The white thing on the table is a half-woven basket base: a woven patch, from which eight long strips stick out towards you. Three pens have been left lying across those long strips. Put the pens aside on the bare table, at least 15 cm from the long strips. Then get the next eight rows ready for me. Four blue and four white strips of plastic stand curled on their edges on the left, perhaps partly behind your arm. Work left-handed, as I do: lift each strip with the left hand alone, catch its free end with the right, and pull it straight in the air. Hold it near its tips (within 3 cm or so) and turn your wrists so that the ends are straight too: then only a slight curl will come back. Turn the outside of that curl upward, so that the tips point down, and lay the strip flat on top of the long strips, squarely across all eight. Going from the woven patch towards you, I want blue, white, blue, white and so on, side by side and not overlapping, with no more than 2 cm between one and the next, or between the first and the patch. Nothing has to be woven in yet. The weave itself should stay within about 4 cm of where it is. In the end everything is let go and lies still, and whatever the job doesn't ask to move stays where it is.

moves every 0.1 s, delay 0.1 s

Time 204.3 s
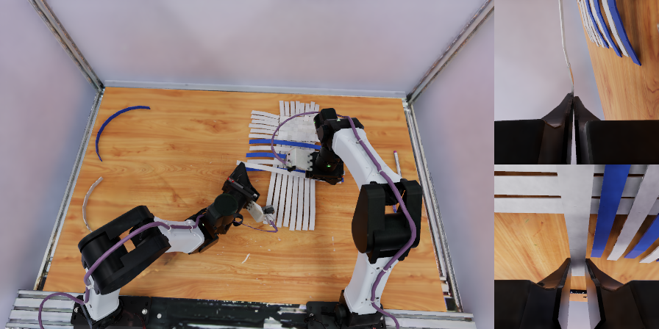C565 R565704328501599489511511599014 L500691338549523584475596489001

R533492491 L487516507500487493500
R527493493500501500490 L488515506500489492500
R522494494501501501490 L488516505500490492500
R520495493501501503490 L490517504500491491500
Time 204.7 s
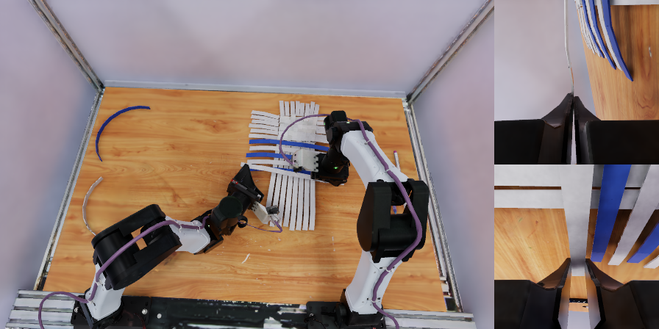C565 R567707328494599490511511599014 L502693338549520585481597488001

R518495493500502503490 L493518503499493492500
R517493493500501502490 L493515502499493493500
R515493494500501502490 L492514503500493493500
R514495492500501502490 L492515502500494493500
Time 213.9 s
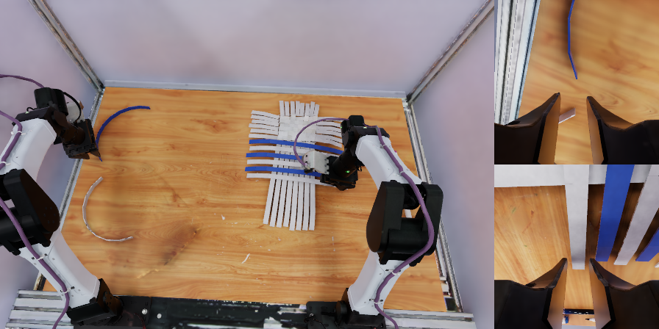C565 R572709327485599492512510599022 L379700353490595530595501530029

R500491499 L496521509
R500490500 L496521508
R500490500 L496515507501501501500
R500490500 L496510507
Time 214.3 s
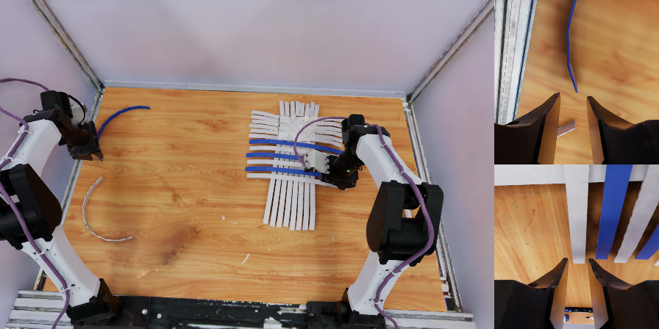C565 R572708327485598492512510599021 L379706355490595529595501530029

R500490499 L496509507
R500490499 L495509507
R500490499 L495509507
R500490500 L495507506
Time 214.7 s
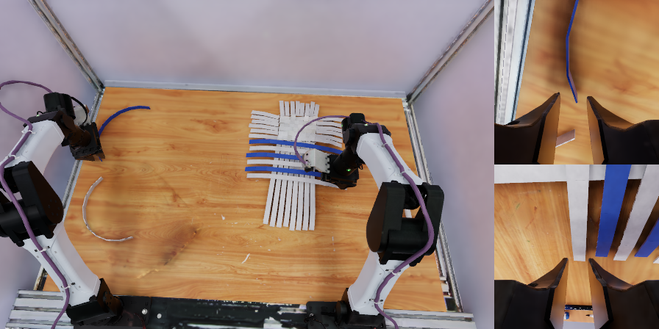C565 R572707327485598491512511599021 L378709356490595528595501530029

R500491500 L496503506503501501500
R500492500 L496500506503502501500
R500492500 L497499505503502501500
R500492500 L497500503
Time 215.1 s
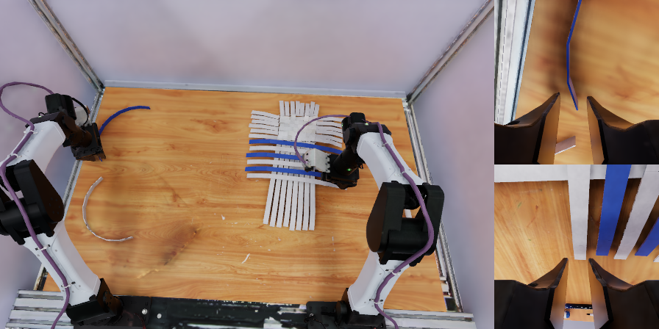C565 R572707327485598491512511599021 L378711357491595529595500530029

R500492501 L497500503
R500493501 L497500502
R500493502 L498500501
R500494502
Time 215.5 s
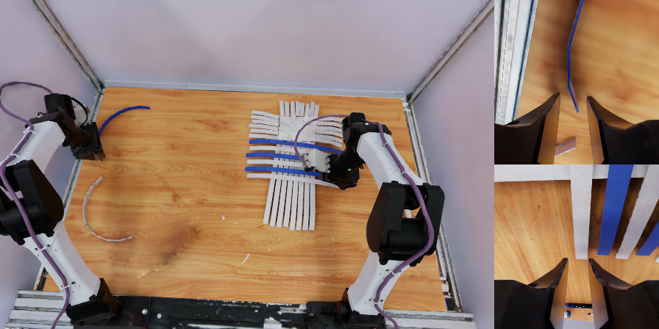C565 R572706327485598491512511599021 L377710358490595531595500530029

R500496501
L501501498
L501501497
L501501497
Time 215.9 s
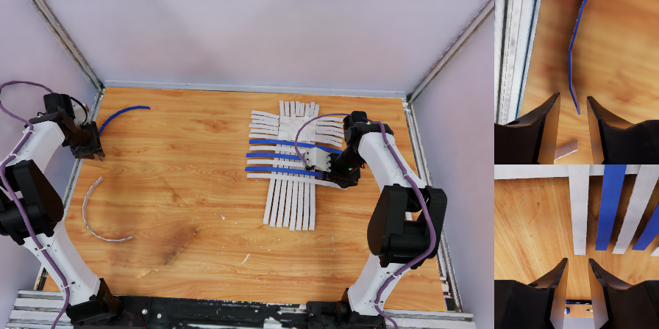C565 R572704327485599492512510599021 L377710358490594532596500529029

L501501497
L501501497
hold
hold
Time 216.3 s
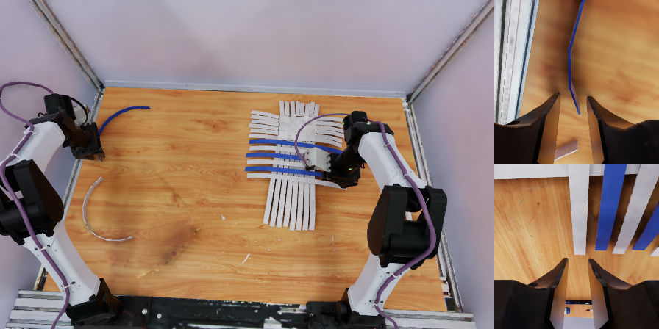C565 R572704327485599492512510599021 L377711357490595531596501529029

hold
L500498501
L500498501
L500498501
L500498501
L500498501
L500498501
L500498501
L500498501
R499494500500500500540 L500498501500499500470
R499486500500500501540 L500498501500499500470
